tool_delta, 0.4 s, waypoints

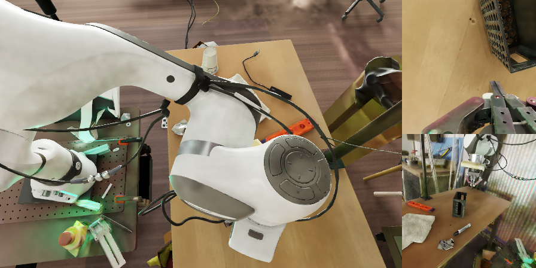R 99 546 64, 2 100 0, 90 -2 44, 0. Camera 825, -1 89 45, 100 1 0

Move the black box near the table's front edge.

R590578493503501469545
